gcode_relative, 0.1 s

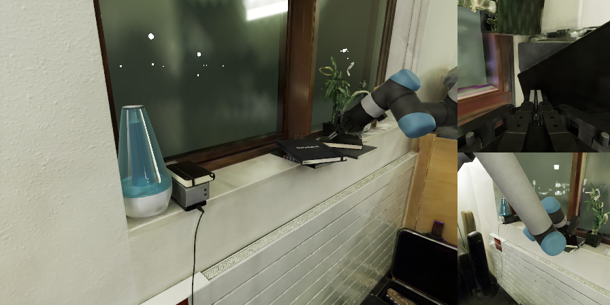R 729 -161 48, 72 0 -69, -69 -1 -72, 1. Camera 239 743 288, 74 -60 -30, -64 -77 -2

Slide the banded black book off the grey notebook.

G91 G1 X1.0 Y0.1 Z0.0 A0.0 B0.0 C0.0 S0.4
